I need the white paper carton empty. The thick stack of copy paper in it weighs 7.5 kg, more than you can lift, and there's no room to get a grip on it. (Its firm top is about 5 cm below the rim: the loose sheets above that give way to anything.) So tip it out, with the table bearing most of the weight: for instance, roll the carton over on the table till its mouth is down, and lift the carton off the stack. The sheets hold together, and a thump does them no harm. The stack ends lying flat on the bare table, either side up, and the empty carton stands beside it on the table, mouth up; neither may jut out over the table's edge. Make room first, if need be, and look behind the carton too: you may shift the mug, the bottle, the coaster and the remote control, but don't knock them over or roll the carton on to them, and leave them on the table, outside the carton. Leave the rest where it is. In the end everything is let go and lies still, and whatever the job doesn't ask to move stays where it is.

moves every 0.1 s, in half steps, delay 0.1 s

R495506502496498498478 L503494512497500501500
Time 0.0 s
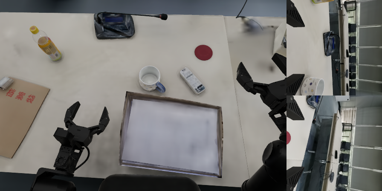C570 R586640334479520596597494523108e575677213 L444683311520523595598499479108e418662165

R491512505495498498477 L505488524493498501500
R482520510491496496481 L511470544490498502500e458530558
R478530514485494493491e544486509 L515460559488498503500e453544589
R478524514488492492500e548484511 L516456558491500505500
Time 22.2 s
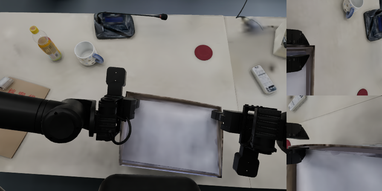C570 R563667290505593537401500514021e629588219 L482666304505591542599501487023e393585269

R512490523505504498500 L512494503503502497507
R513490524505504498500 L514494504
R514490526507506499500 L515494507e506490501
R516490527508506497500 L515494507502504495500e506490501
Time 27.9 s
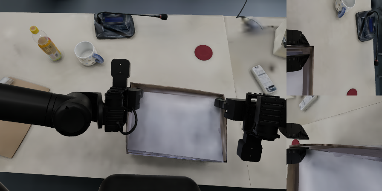C570 R566666302505590543400501510020e630599223 L485665313505587548599500490021e398582272

R513492530507502499500e496470505 L502490534505496498500
R513492530507502499500 L502490534507496499500
R513492530507504499500 L502492534507498499500
R513490530507504499500 L502492534508498497500
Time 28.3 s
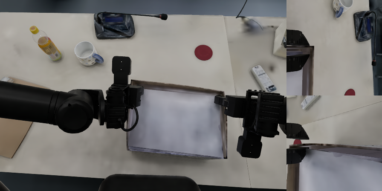C570 R567666305504589545400500509020e629595224 L486665316505587550600500490021e399582273

R500500500500500500500 L500500500500500500500
R500500500 L500500500500500500500
R497498492 L500498504
R497500492
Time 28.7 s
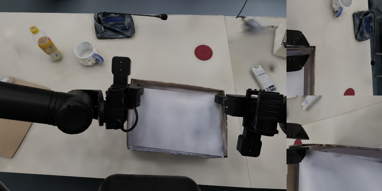C570 R567666305505589545400500510020e629594224 L486665316505586551599500490021e399582272

R494500495e502514496 L499504493
hold
hold
R497500497
R497500497
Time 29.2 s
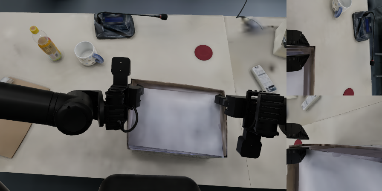C570 R567666305505589545400500510020e630597224 L486665316505586551599500490021e399582272

hold
hold
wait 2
R500500504 L500504504
R502500510499502502500 L499508508497500501500
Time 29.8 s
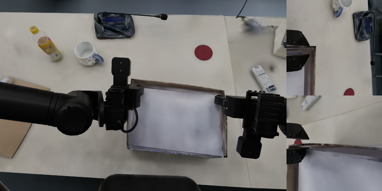C570 R566666305504589545400500509020e630597224 L486665316505586551599500490021e399582273

R507498510500504500500 L500504509
R507498510 L502498510
R507496510503502499500 L503496508503500499500
R508496512e501506498 L503494508
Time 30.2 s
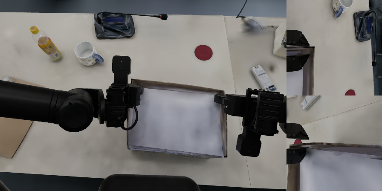C570 R566666305504589545401499510020e629594224 L486666317505587549599501490021e399582273

R509496513 L505494509
R509494515 L504494511
R510494518505502498500 L505494513
R511494520505504498500 L505492518
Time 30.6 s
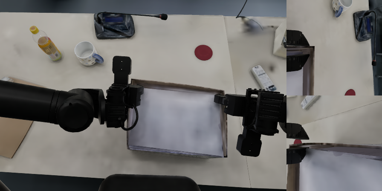C570 R566666305504589545400499509020e629594224 L486666317505587550599501489020e399582273

R513494525507504499500 L506492520505498498500
R514492528507504499500 L507492523506498496500
R515490531507504499500e497484503 L508492526506498496500
R517488530507504499500 L508492526506498496500
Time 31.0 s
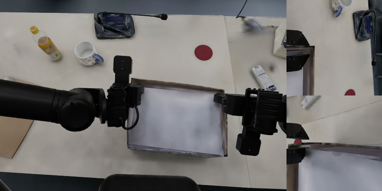C570 R566667306503589545400499509020e629593225 L486667317504587550599501489021e400582273

R500500500500500500500 L500500500500500500500
L500500500
R499498493 L497498492
R499500493 L497494497
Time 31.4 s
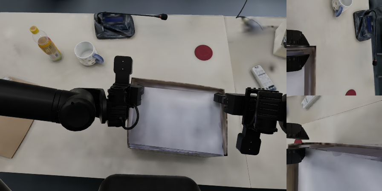C570 R567666306504589545400500509020e629593225 L486667317504587549599501489021e400582274

R495500498e501508498 L498496499
L500496504
L500496504
L498496504
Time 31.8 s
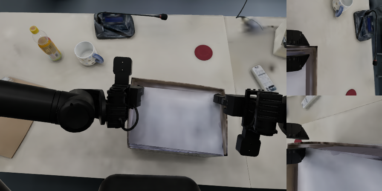C570 R566666306503589545400499509020e629594225 L486667316505587549599501489021e399582273

L498496504
R500498500500502500500 L495490506503500497500
R498496499501504498500 L491486511506500496500
R498494504503504499500 L493490510
R503494508 L498494510
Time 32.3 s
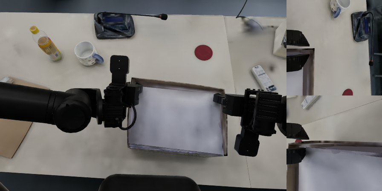C570 R566666306504589546401499511020e629594225 L485665318506585552599500489021e398582272

R504494511 L500494511501498498500
R507494510503502499500 L499492513
R507494510e501504498 L498490514503496497500
R508494512 L499490517
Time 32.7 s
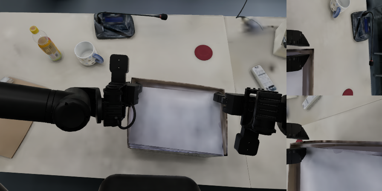C570 R566665307505589546401499511020e629593225 L485665318506586551599500489021e397582272

R507492514504502500500 L498490519505496498500
R507492514 L498488519505496498500
R508492517504504500500 L497488521505496498500
R509492519505504498500 L498488523505496498500
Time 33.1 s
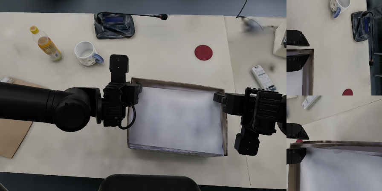C570 R566665307504589546401499511020e629593225 L485665318506586551599500489021e397582272

R507492523505504498500 L499488526505496498500
R508490526507502499500 L498488530507496499500
R510490526507502499500 L498490530507496499500
R511490529506504501500 L498490530505496498500
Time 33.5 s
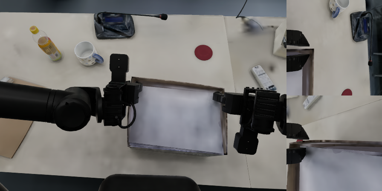C570 R566666308505588547401500510020e628591226 L485665319506585552599500489021e398582272

R511488529507504499500 L497490531505496498500
R512488532507504499500 L497490531505496498500
R512488532507504499500 L498492530507496499500
R512488532507504499500 L498492530507496499500
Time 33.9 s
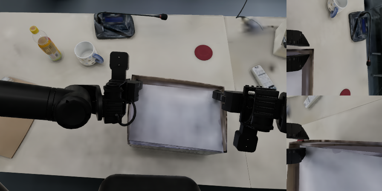C570 R566666309504588547400499510020e628588227 L485664322506584553599500489021e398582272

R512488532507504499500 L496492529505494498500
R512488532507504499500 L497492527505494498500
R512486532507504499500 L496492529505496498500
R514486533510504498500 L496494529505496498500
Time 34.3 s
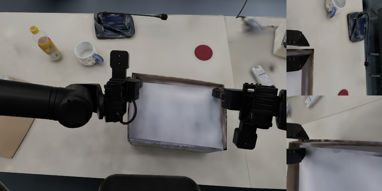C570 R566666311504588548400499509020e627586228 L485664323506584555599500490021e398582272

R514486533510504498500 L496494529505496498500
R512486532507504499500 L497492527505496498500
R512486532507504499500 L495494526504496500500
R511486534507504499500 L496494529504496500500
